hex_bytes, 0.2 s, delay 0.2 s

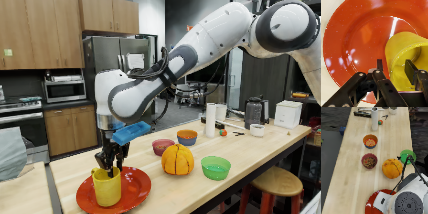R -163 371 576, -1 100 0, -54 -1 -84, 40. Camera 463, 0 24 97, 100 2 0

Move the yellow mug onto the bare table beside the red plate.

7FA803813800800800FFF
